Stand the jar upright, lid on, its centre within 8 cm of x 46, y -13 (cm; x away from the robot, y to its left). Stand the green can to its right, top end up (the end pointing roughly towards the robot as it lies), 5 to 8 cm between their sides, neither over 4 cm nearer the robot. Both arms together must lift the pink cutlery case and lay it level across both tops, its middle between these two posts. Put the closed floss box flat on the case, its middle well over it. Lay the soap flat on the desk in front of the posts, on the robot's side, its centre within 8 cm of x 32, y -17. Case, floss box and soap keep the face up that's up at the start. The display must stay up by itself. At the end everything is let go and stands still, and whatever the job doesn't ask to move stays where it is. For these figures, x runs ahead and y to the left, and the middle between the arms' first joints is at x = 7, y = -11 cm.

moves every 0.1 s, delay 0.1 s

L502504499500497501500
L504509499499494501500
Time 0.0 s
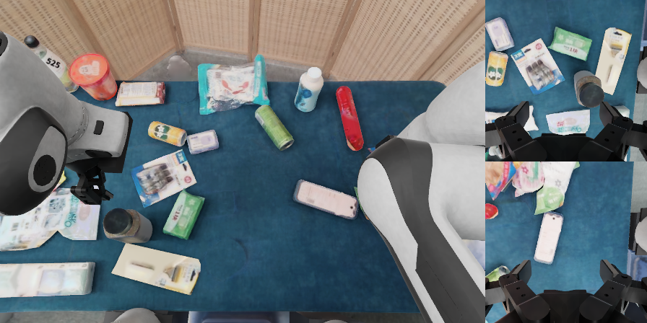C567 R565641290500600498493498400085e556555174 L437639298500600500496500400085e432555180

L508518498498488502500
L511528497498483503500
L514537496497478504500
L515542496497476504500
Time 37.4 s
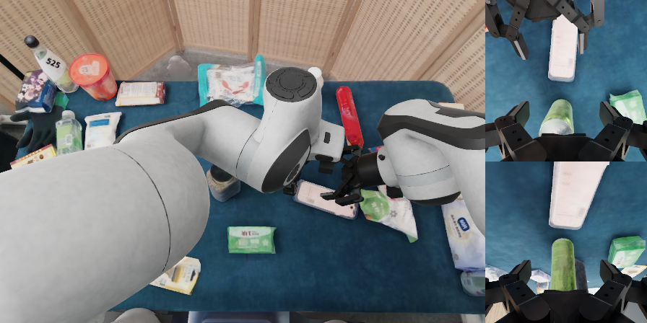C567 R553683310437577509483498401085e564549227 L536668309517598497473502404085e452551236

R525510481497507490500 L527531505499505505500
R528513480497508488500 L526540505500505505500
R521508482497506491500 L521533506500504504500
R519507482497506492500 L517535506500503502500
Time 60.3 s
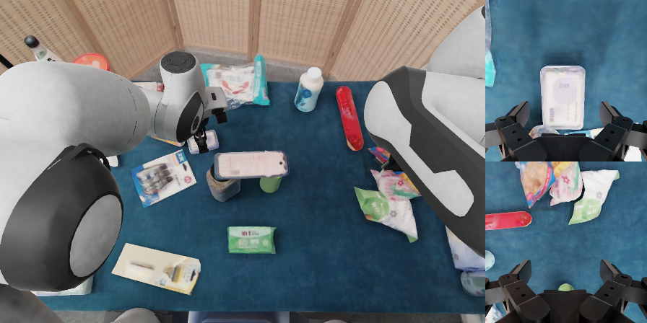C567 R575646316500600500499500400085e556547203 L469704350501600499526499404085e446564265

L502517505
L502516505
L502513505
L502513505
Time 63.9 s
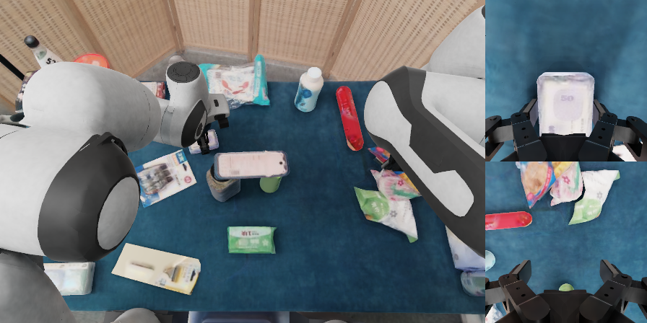C567 R575646316500600500499500400085e556547203 L470711351500600500526500404058e448569270

L500501498500500500460
L500500498500500500460
L500500499500500500460
hold
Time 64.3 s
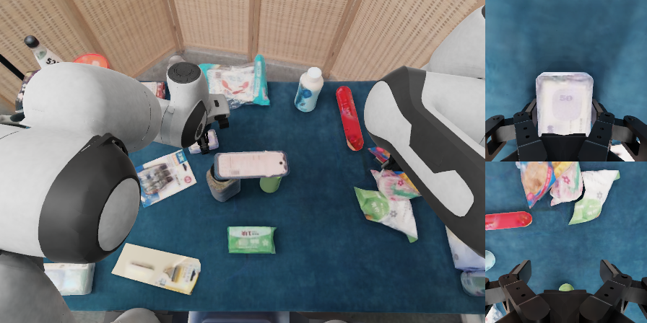C567 R575646316500600500499500400085e556547203 L470711351500600500526500404058e448568270

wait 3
L500491500
L500482500
L500461500
L500443500
L500427498
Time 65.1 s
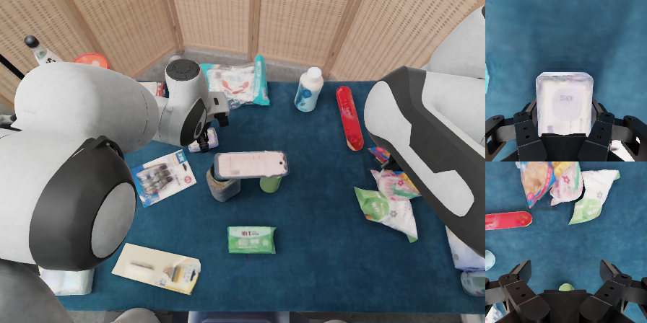C567 R575646316500600500499500400085e556547203 L470705352500600501526501404058e447565266

L500418497
L500416495
L500417494
L508422487499501500490
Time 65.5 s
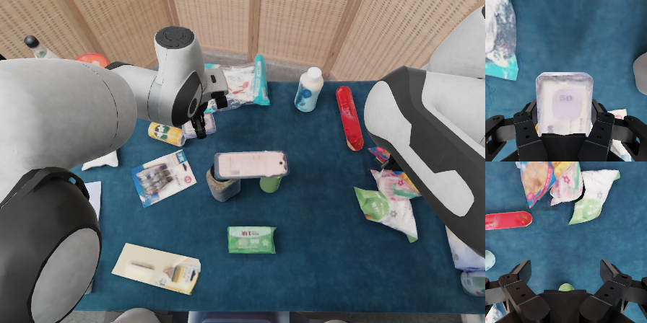C567 R575646316500600500499500400085e556547203 L470681352500600501526501404058e444557254

L516426482498503500490
L527444476498504500490
L533460471498506500490
L536474468498506501490
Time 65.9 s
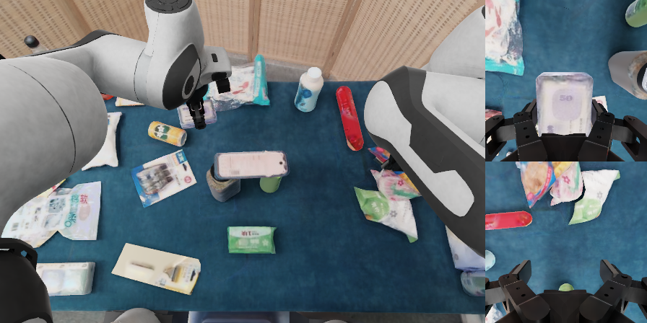C567 R575646316500600500499500400085e556547203 L475662346499600501523501403058e442551242

L526486475498505501490
L525494474498505501490
L525497472499506501490
L529499468499506501490
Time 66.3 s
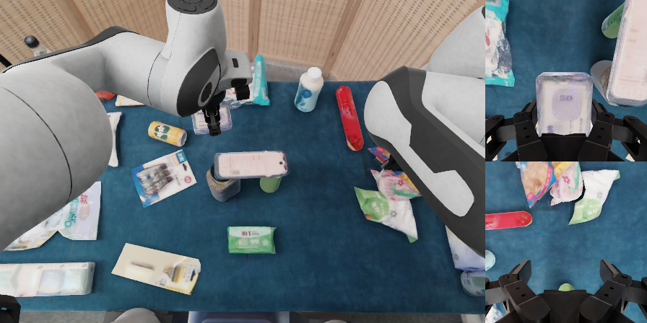C567 R575646316500600500499500400085e556547203 L484659338499600500518501402058e442550236

L524498474499505501490
L526497473499505501490
L527497473500506501490
L531498469500507502490
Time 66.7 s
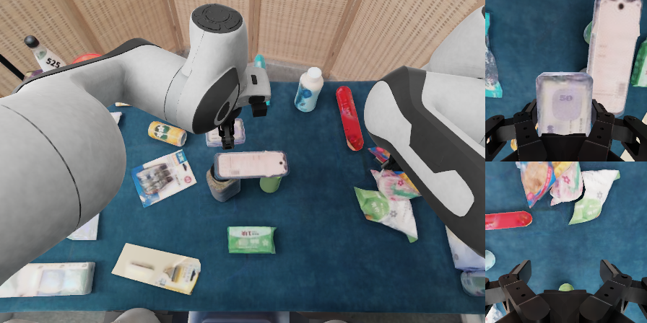C567 R575646316500600500499500400085e556547203 L492660330498600499512500401058e443549233

L525498476500505501490
L524500476500505501490
L522503479500505501490
L521504481500505501490
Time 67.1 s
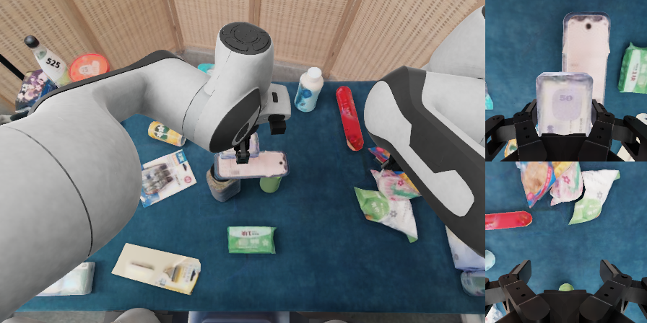C567 R575646316500600500499500400085e556547203 L500661322497600499507499400058e444548231

L520505483500504501490
L515502489
L509505496
L505508501
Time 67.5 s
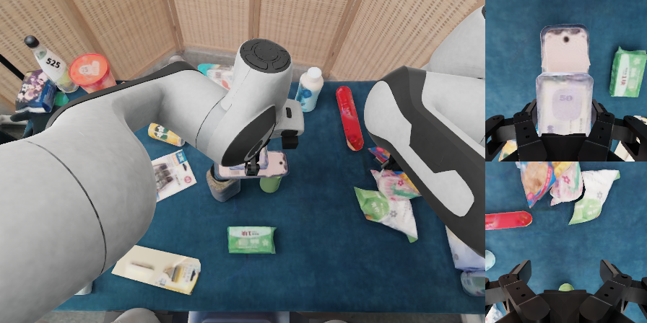C567 R575646316500600500499500400085e556547203 L504663317495600498504499400058e444548230

L503510503
L504511503
L505511504
L506512505
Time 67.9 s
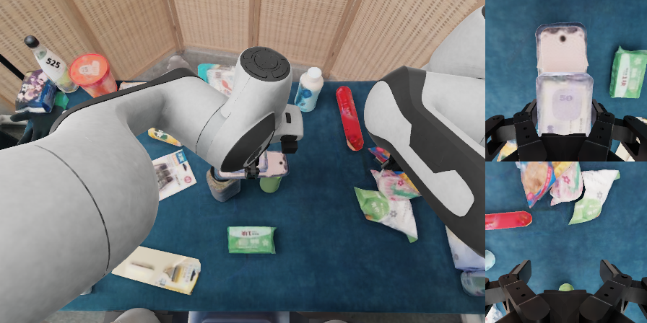C567 R575646316500600500499500400085e556547203 L504665316495600499504499400058e445548230

L506512505
L506511506
L506508506
L507505506
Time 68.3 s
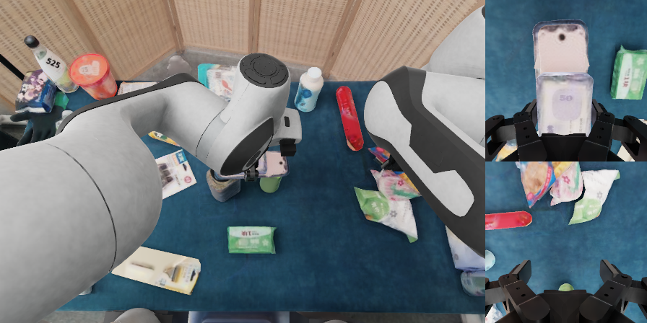C567 R575646316500600500499500400085e556547203 L504668316495600499504499400058e445549231

L507503506
L506502506
L506502506
L506502506
L506502505
L505501505
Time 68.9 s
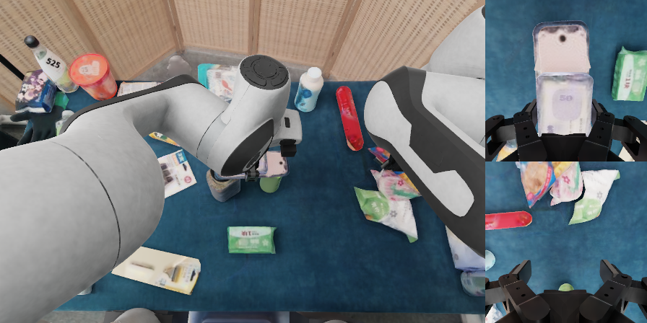C567 R575646316500600500499500400085e556547203 L504669316496600499503500400058e445549232

L503500505
L502499505
L500499503
hold
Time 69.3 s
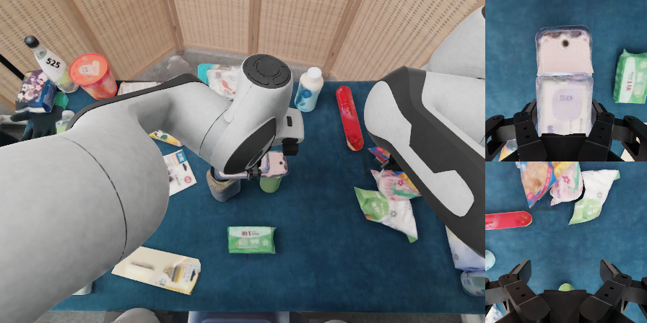C567 R575646316500600500499500400085e556547203 L505669317496600500503500400058e446549233

hold
L499499498
L499499498
L499499498
L499499498
L499499498
L499499498
L499499498
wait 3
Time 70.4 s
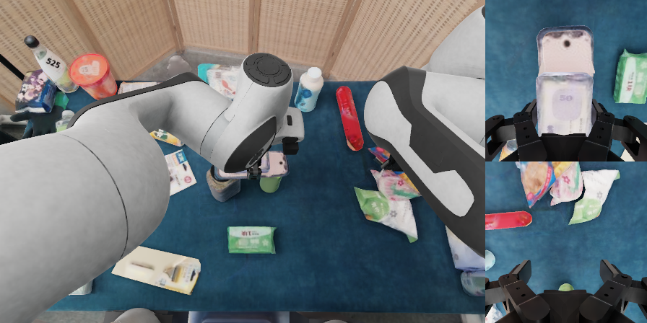C567 R575646316500600500499500400085e556547203 L505669317496600499503499400058e446549233

hold
L500502500
L500505500
L500505500501500500527
L500505500501500500527
L500505500500500499527
L500505500500500499519
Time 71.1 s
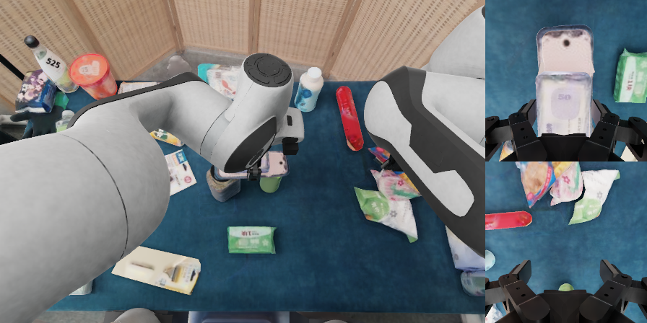C567 R575646316500600500499500400085e556547203 L505669317495600499503499400074e446549233

L500505500500500499511
L500505500
L500505500
L500504500
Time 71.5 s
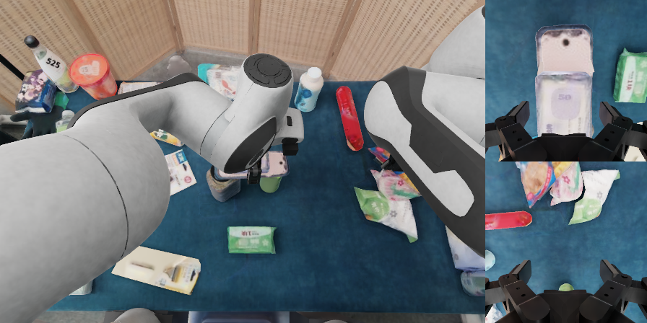C567 R575646316500600500499500400085e556547203 L505669317495600499503499400084e446549233

L501503501
hold
hold
hold
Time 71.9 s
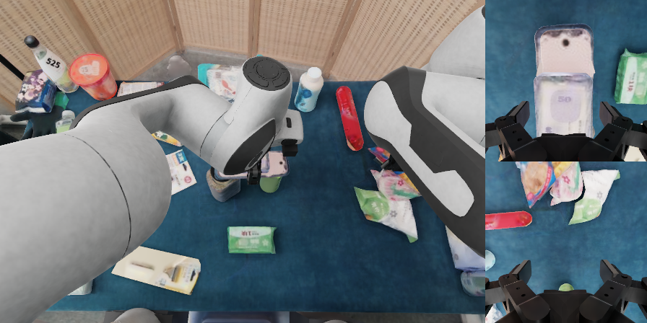C567 R575646316500600500499500400085e556547203 L505670317496600499503500400084e446549233

hold
L500490500
L500481499
L498462499
L495444499
L480432498
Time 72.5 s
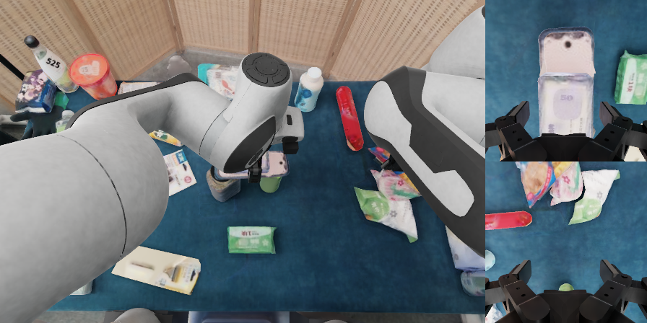C567 R575646316500600500499500400085e556547203 L505665318497600500503500400084e445549231

L467427497
L456430496
L452435494
L460449493
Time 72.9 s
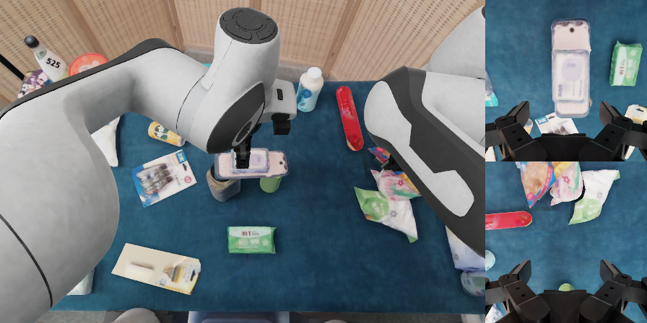C567 R575646316500600500499500400085e556547203 L495646319496600501504501400084e440547221

L470460492
L483476492
L493486492
L498492493
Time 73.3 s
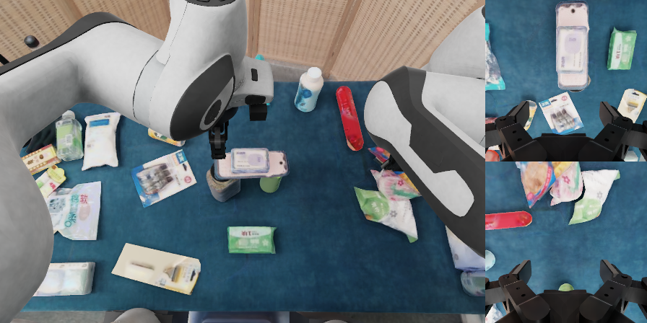C567 R575646316500600500499500400085e556547203 L488637319497600501504502400084e436547215

L499495493
L499495494
L499494494
L499494495
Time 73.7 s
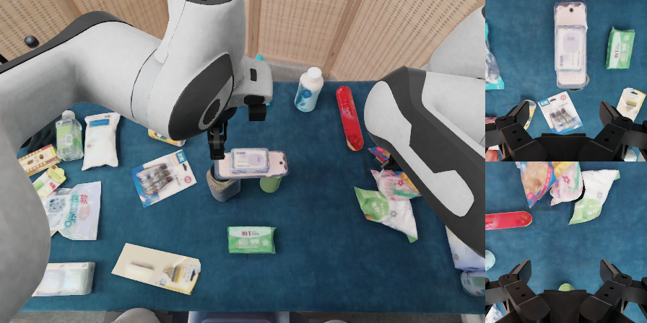C567 R575646316500600500499500400085e556547203 L488637318496600500503500400084e436547214

L500494497
L500496498
L500498499
hold
